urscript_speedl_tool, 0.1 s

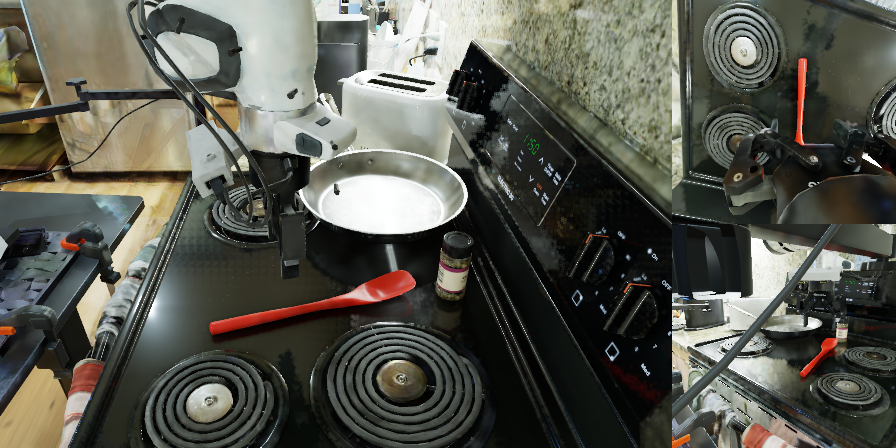R -68 404 526, -2 100 -2, -29 1 96, 88. Camera 521, 0 55 83, 100 -1 0

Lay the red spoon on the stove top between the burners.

speedl(in_tool([-0.002, -0.003, 0.004, 0.01, -0.01, 0.05]), a=5)
rq_move(1)
